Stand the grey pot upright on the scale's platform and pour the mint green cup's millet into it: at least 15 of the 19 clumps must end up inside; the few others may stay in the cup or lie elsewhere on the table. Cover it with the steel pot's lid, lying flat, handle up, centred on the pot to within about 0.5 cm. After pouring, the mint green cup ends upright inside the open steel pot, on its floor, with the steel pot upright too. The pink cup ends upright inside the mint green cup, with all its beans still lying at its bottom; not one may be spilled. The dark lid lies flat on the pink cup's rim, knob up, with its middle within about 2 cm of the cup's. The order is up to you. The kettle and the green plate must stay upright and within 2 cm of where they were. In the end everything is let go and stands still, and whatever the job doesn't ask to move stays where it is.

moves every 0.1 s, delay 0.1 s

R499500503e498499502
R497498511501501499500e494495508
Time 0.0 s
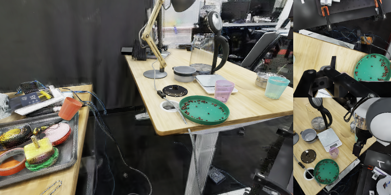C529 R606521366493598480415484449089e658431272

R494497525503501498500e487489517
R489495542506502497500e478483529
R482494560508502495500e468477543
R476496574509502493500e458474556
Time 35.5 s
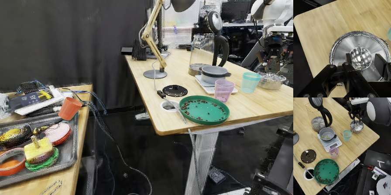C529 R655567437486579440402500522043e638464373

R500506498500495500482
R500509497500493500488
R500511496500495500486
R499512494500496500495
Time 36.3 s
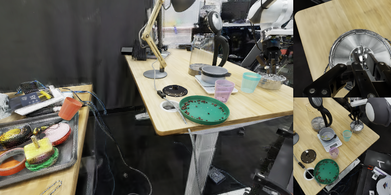C529 R655570436490578439401500517021e638465374

R499501496501499500480
R499501496501499500480
R499500496500499500482
R499498496500500500493
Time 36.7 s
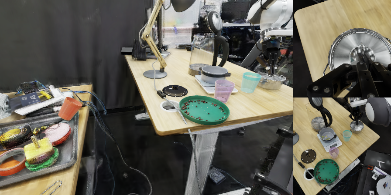C529 R655571436490579439401500516004e638465374

R498495494
R498493492
R498488492
R498484494
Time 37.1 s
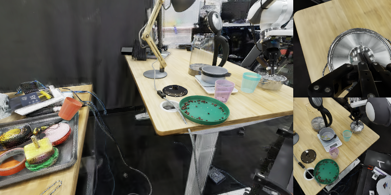C529 R654570435490578439401500516004e637462373

R496476496500502500496
R494470497500505500496
R482467497500514500496
R470465496499524500496
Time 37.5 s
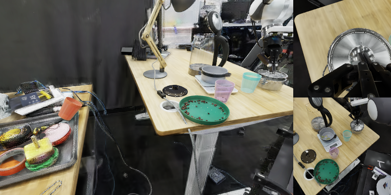C529 R654565435489580441402500517004e637459370

R452467495498535501496
R441468494498543501496
R435472493497547501496
R433475495498550501496
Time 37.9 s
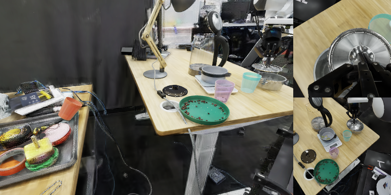C529 R640557435470580447413500550004e636451365

R432479495499551501496
R432481495499552501496
R433481494499552501496
R433481494499552502496
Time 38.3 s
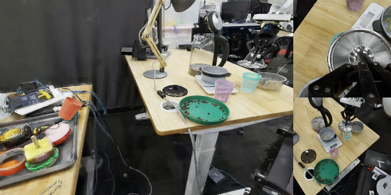C529 R620554435449580468446500584004e633441354

R434483494499552502496
R435484494499552502496
R440489494499549503496
R444493495499546503496
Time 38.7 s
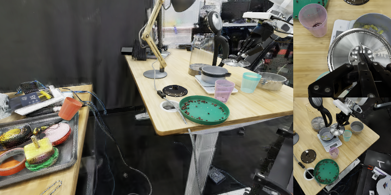C529 R601552434441580496491499600004e629431341

R456500496499538503496
R466505499498532503496
R479507503498522504496
R488507507498515504496
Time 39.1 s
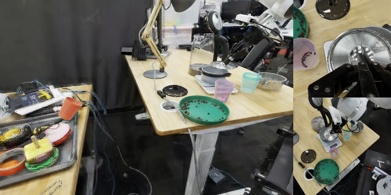C529 R590556430443581514522498597004e626427333

R494502511499510504496
R495498513499507504496
R494496514500505504496
R494495515500505504496
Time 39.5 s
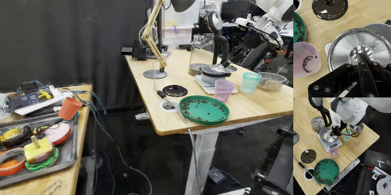C529 R590558430443581516525499597004e626427332

R494495515500505504496
R494495515500505504496
R494495514500503503496
R495497512
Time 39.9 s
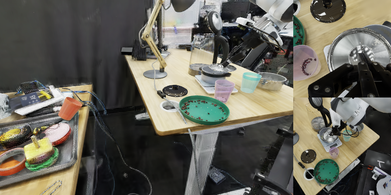C529 R589556432442579518528499596004e626427333

R497499509
R499500505
R500501502
hold
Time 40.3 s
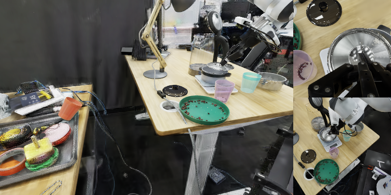C529 R588557434442579518529499596004e625428334

R500499498
R499498497
R499498497
R499498497
R499498497
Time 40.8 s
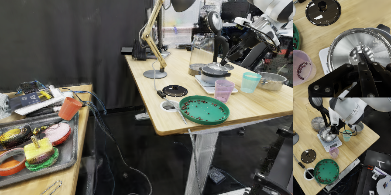C529 R588557434441579518529500596004e625428334

R500498498
R500498498
R500498499
R500498499
R500498499
R500498499
hold
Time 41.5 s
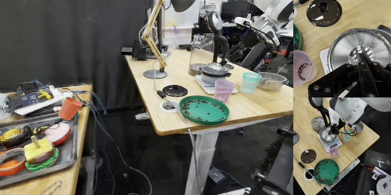C529 R588557434441579518529500596004e625428334

hold
R501500498
R501501498
R501501498
R500502504
R499502509
R498503517
R497505523
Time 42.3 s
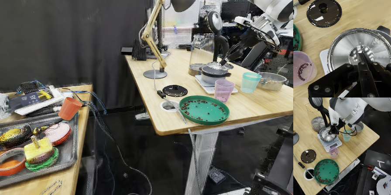C529 R588556434441578518529500596004e625428335

R497507526
R498510524
R499514520
R499516516
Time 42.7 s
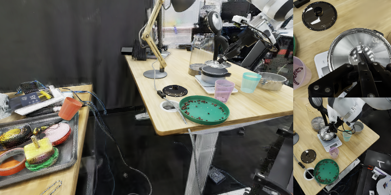C529 R587556439440578519530500595004e625429337

R500517513
R499515511
R499515510
R499515510
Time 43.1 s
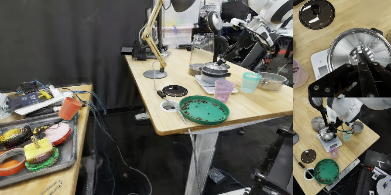C529 R587559440441579518530501596004e624431340

R499513509
R499511509
R499508509
R499507509
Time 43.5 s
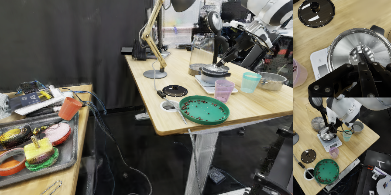C529 R587561440441579517530501595004e623432341

R498506509
R498506508
R499505506
R500503504
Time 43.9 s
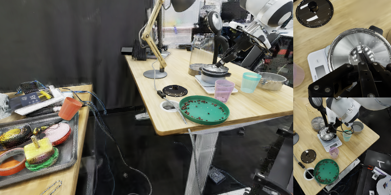C529 R587562442441579517529501596004e623433343

hold
hold
R500498499
R500498498
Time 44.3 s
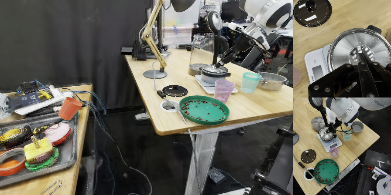C529 R587562443441579518529500596004e623433344

R500498498
R500498498
R500498498
R500498498
R500498498
R500498498
R500498498
R500499498
R500500498
R501500497
R501501498
hold
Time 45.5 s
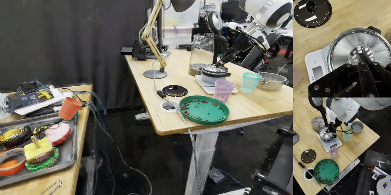C529 R587562442441579518529500596004e623433343

hold
hold
hold
R500500500500501500518
R500500500500501500518
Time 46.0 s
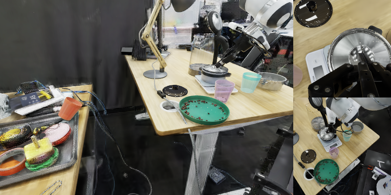C529 R587562442441579518529500596010e623433343

R500500500500501500517
R500500500500500499507
R500497498
R500494495
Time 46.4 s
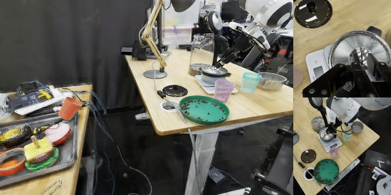C529 R587562442441578518529500596022e623433343

R500487495
R500481496
R505477494498500495506
R510476491496499490506
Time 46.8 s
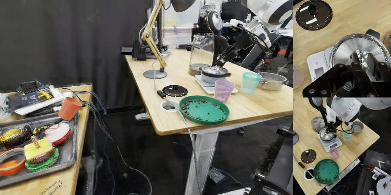C529 R587557442441578519530499596023e624431340

R521482485493498480516
R529488481491498472512
R537496478490498465526
R529500483493499472517
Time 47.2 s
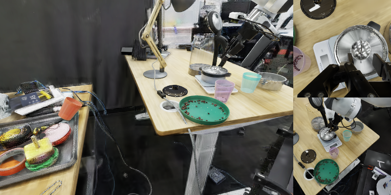C529 R594552437459591510526501597041e625428334

R534504482492499468516
R541509480491498463522
R550512476489498456516
R549514476490498457526
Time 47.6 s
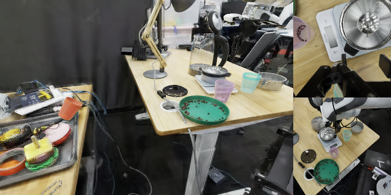C529 R604554431493600502523500597069e624427330

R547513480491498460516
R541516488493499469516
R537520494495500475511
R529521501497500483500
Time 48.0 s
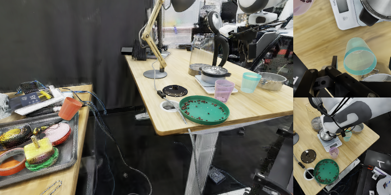C529 R614558423523597494521501598089e622427331

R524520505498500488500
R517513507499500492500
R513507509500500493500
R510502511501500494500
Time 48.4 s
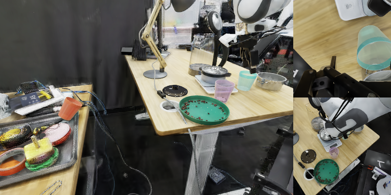C529 R617563422529595492521502598089e620429334

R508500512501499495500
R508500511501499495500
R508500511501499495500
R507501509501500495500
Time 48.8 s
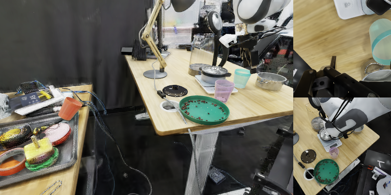C529 R618563423531595493521501598089e620429335

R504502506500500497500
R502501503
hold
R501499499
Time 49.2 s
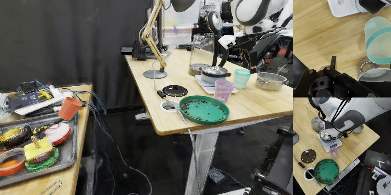C529 R619564425533594493521500598089e618430336

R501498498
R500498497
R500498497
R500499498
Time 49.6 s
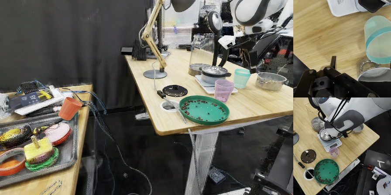C529 R620564425534594493521500598089e618430336

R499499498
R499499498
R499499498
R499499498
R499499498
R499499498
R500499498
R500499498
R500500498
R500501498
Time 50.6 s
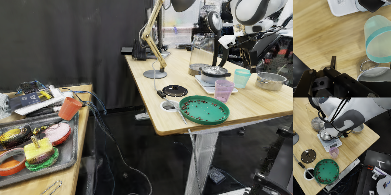C529 R620563425534594493521500598089e618430336

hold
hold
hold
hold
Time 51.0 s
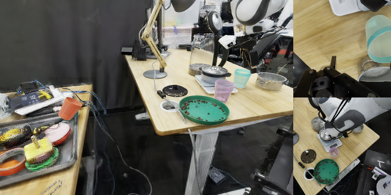C529 R620563424533594493521500598089e619430336

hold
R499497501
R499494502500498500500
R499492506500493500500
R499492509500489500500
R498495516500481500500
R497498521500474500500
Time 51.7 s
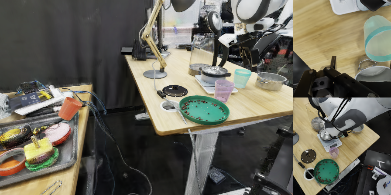C529 R620561426534594495513501599089e619429335

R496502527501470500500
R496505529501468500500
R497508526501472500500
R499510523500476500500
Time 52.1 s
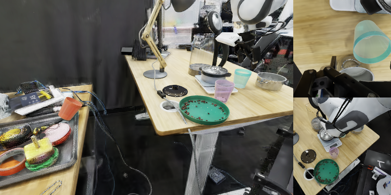C529 R618560432534594506481501598089e619429335

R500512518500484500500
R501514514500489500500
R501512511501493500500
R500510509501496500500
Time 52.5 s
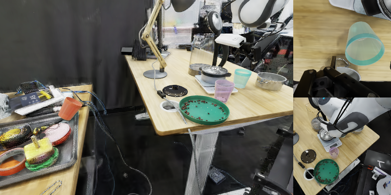C529 R618561434533594509472501596089e619430336

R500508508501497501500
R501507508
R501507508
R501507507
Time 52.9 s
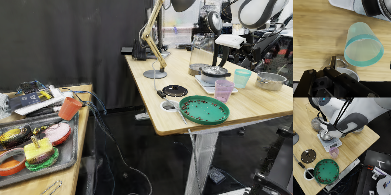C529 R618562435533594509470501595089e619430337

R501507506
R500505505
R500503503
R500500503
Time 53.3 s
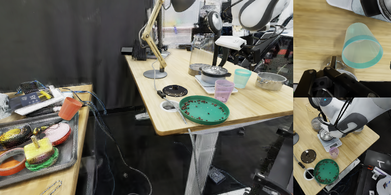C529 R618564436532594510469500595089e619431338

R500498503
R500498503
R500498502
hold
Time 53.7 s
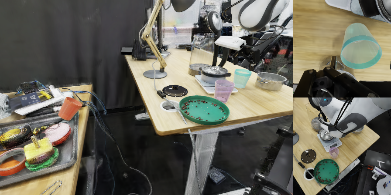C529 R618564437532594511469500595089e619431338

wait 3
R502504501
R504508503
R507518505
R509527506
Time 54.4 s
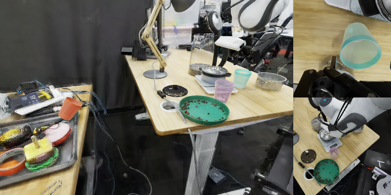C529 R619566437532594510469501595089e618432340

R509527507
R508525506
R505515506
R502507505
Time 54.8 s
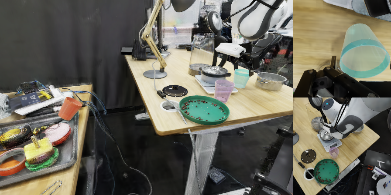C529 R621573438533594509469501595089e617434344

R500501504
R500499503
R500498502501500500471
R500499501501500500471
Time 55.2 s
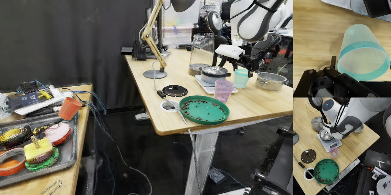C529 R621573438533594510469501595086e616435345

R501499501501500500474
R501499500501500500485
R500496497500500500486
R499493493500500500486
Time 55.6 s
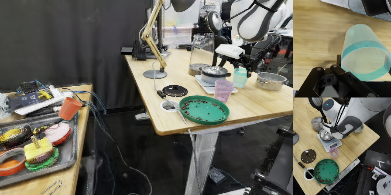C529 R622573439532594510469500595074e616435345

R498486493500500500486
R498479493
R503464492500503500490
R508452490499506500490
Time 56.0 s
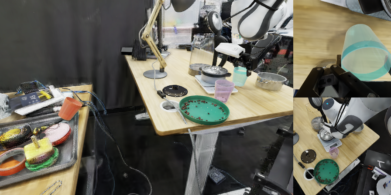C529 R621570440532594512469498595074e618434343

R522448487498514499490
R532448485498522500490
R545460484498533501490
R553472484498541502490
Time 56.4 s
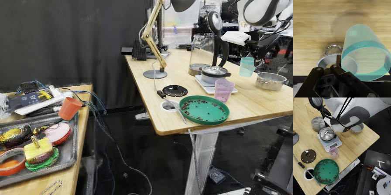C529 R631556439535593507484498599074e622430337

R557487485498544502490
R558498487498545502490
R547512490498540502490
R537522493498534502490
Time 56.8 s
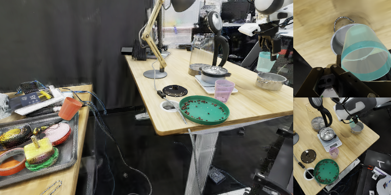C529 R651553436534594494525498597074e625430338

R520535495497524501490
R507543497497516501490
R497543499498510501490
R493540502499507501490
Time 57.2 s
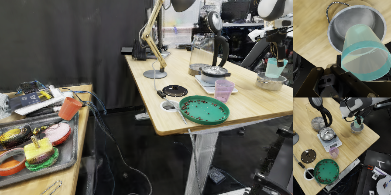C529 R658564434533593486541499591074e624434345

R492531502500505502490
R492524503500505502490
R491514503501504503490
R491508503501504503490
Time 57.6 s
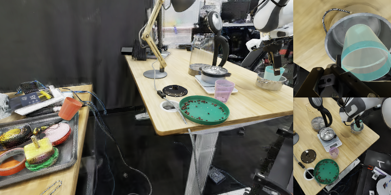C529 R658571434533593485542499591074e622437350

R491504502501504503490
R491502501501504503490
R491502501500504503490
R491503501500504503490
